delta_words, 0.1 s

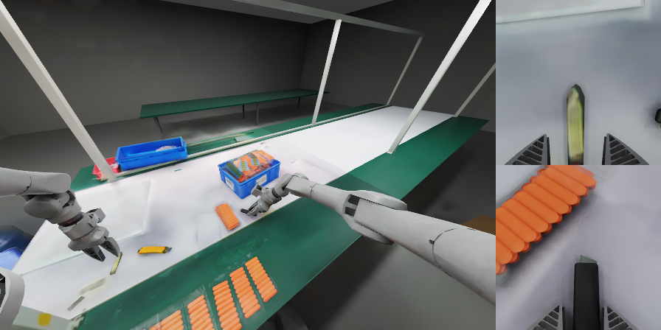R 1 713 549, -55 82 17, 31 1 95, 30. L -611 666 292, 1 100 -5, 95 0 33, 45. Base. Camera 733, -1 56 83, 100 2 0

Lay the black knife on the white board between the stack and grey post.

R left 2 up 1 tipaway 0 close 13 L right 0 tipaway 0 open 1 B500500500
